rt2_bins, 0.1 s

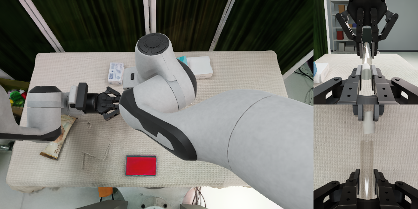R 454 19 171, 0 0 -100, 100 6 0, 19. L 449 119 156, 6 -100 0, -100 -6 0, 13. Camera 172 -2 859, 37 2 -93, 6 -100 1

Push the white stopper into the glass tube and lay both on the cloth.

0 128 128 128 128 128 128 238 128 127 128 128 128 128 247
